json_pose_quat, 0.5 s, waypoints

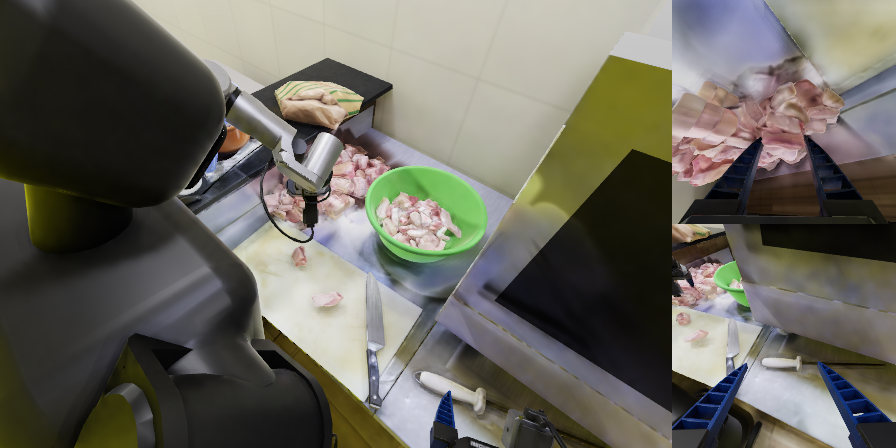R 245 -406 206, 75 33 -58, 41 -91 0, 102. L 466 239 77, 22 48 -85, -80 58 13, 58. Camera 31 -287 762, 47 42 -78, 68 -73 1
{"right": {"position": [0.245, -0.406, 0.206], "rotation": [0.095, -0.869, -0.184, -0.450], "gripper": 0.102}, "left": {"position": [0.466, 0.239, 0.077], "rotation": [0.211, -0.422, 0.864, 0.176], "gripper": 0.058}}

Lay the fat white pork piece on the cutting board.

{"left": {"position": [0.449, 0.229, 0.111], "rotation": [0.208, -0.428, 0.861, 0.180], "gripper": 0.017}}
